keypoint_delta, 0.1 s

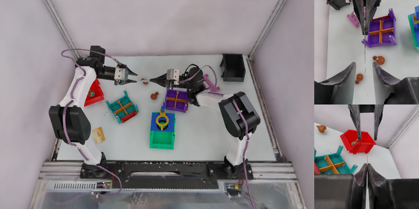R -40 713 541, -99 -12 6, 10 -47 88, 1. L -122 697 543, 94 34 8, -10 47 -87, 25. Camera 968, -2 87 50, 100 3 0

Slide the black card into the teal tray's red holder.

R500504501501500504499504496 L499502499500503495500500503
